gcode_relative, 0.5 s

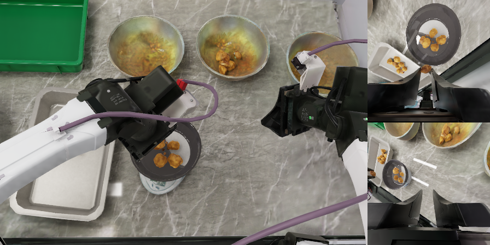R 293 -260 161, 54 48 -69, 38 -87 -31, 29. L 232 20 142, 17 -23 -96, -78 -62 1, 27. Camera 3 -10 848, 37 -8 -93, -2 -100 8

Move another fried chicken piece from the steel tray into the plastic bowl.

T1 G91 G1 X0.0 Y0.0 Z0.0 A0.0 B0.0 C0.0 S29.9
T2 G91 G1 X-6.4 Y-14.7 Z-47.8 A0.8 B0.4 C-1.5 S25.3
